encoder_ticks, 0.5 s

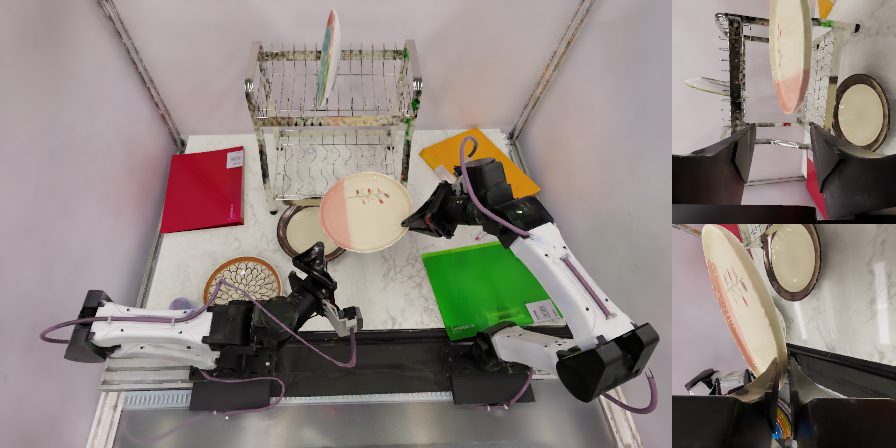R joints 20 65 67 -47 -21 57, 241 -113 271, 48 58 -66, -24 -63 -74, 9. L joints -91 42 32 -1 -51 71, 152 77 284, 77 -63 -13, -22 -5 -98, 55. Camera -185 47 970, 52 0 -85, -2 -100 -1
2276,2788,2812,1509,1808,2702,9,1017,2525,2409,2039,1471,2860,55

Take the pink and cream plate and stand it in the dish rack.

2276,2789,2810,1521,1810,2701,0,993,2553,2392,2072,1440,2870,55
